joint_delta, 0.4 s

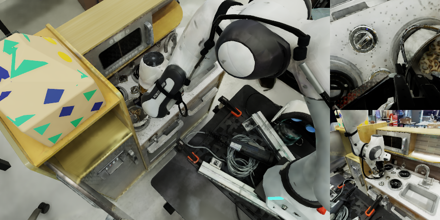R joints 1 51 7 -113 -5 170 28, 593 107 75, 9 10 -99, 29 95 12, 7. Camera 191 364 976, 33 -30 -89, -68 -74 0

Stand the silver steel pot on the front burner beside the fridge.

R512517490512501512511493
